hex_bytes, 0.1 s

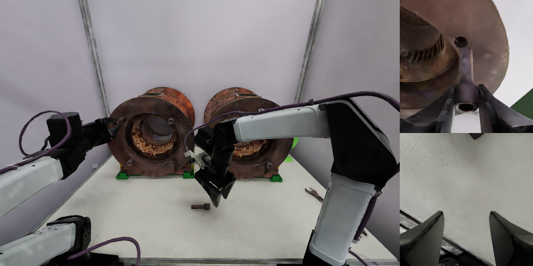R 64 399 419, -16 97 16, 68 -1 73, 45. L -311 191 569, -2 0 100, -31 -95 -1, 22. Camera 500, 0 37 93, 100 0 0

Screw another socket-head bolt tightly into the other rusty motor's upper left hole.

80080080080080080080F8067FD807800800800FFF
